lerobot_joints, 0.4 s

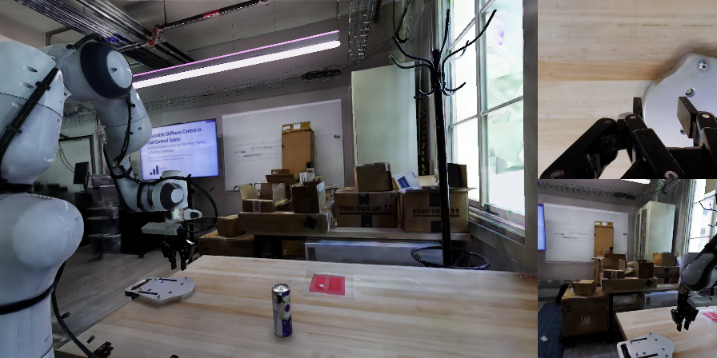R joints 8 14 2 -134 1 149 6, 511 97 139, 0 3 -100, -2 100 3, 37. Camera -212 -494 473, 95 30 -4, 30 -95 -6
{"j1.pos": 7.9, "j2.pos": 14.1, "j3.pos": 2.3, "j4.pos": -134.2, "j5.pos": 0.7, "j6.pos": 149.1, "j7.pos": 5.7, "grip.pos": 42}

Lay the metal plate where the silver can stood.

{"j1.pos": 19.6, "j2.pos": 27.5, "j3.pos": 3.0, "j4.pos": -118.8, "j5.pos": -4.0, "j6.pos": 146.3, "j7.pos": 23.0, "grip.pos": 43}
